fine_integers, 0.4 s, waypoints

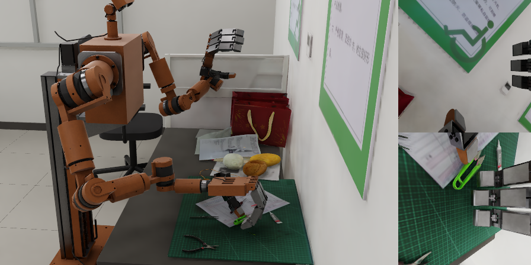R 530 -327 25, 1 -2 -100, -55 84 -2, 24, tips -135 -55 128, -131 -91 123, -99 -111 122, -78 -136 109. L 460 401 409, 93 2 -38, 38 -2 92, 121, tips -131 38 143, -217 178 106, -191 209 105, -162 233 93. Camera 517 -1776 866, -10 93 -34, 99 10 0
52974,-32704,2528,-8982,30035,-362,2410,-13499,-5540,12844,-13072,-9133,12309,-9899,-11117,12175,-7753,-13633,10890,46038,40060,40947,15054,14881,10308,12100,-13110,3820,14314,-21693,17837,10645,-19122,20860,10487,-16192,23332,9290

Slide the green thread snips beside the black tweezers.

52728,-32718,2533,-8892,30069,-398,2281,-13503,-5510,12870,-13073,-9134,12310,-9854,-11077,12163,-7669,-13552,10866,46089,40342,40999,15070,14884,10341,12100,-13154,3773,14327,-21613,17778,10719,-19057,20809,10551,-16162,23307,9323
